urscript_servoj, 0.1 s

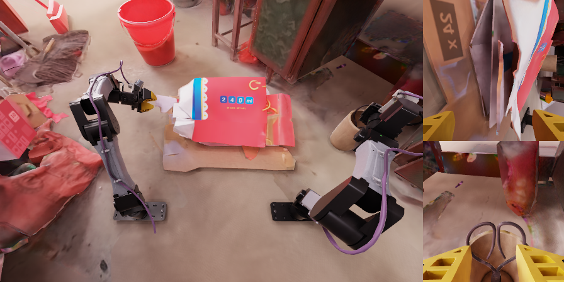R joints -41 63 48 -1 0 0, 287 -564 277, 72 -63 -28, -66 -75 0, 32. L joints 18 135 117 -81 63 20, 460 304 135, 21 -87 -45, -6 -47 88, 59. Camera -125 19 770, 51 1 -86, 1 -100 -1
servoj([-0.7227, 1.1035, 0.8301, -0.0112, 0.0011, 0.0018]) # right
rq_move(167) # right
servoj([0.3168, 2.3625, 2.0435, -1.4089, 1.1015, 0.3448]) # left
rq_move(93) # left

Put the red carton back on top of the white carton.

servoj([0.3429, 2.3754, 2.0830, -1.4843, 1.0830, 0.4068]) # left
rq_move(91) # left
